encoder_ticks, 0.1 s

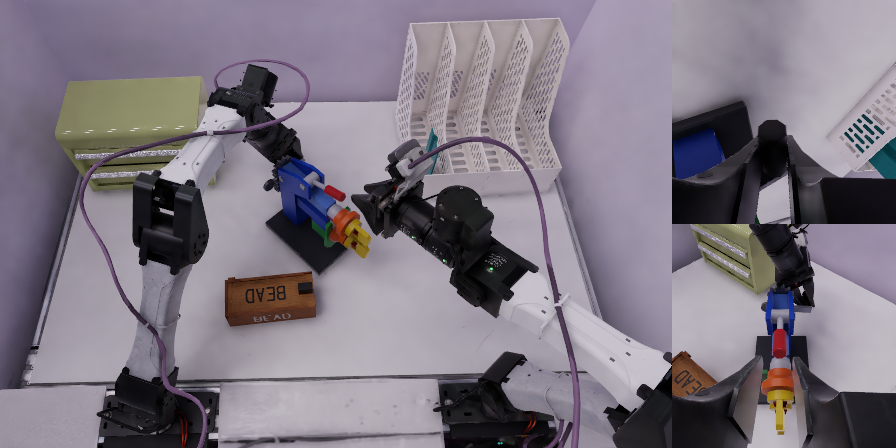R joints 40 58 46 6 -2 -1, 281 -60 291, 74 66 -11, 67 -74 1, 26. L joints -20 137 129 -55 9 -66, 505 64 103, 35 -29 -89, 60 -66 46, 18. Camera -165 16 952, 51 -4 -86, -4 -100 2
2502,2708,2572,2115,2028,2040,26,1826,3606,3512,1418,2150,1303,18

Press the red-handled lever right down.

2502,2708,2572,2115,2028,2040,27,1839,3514,3469,1413,2144,1307,11
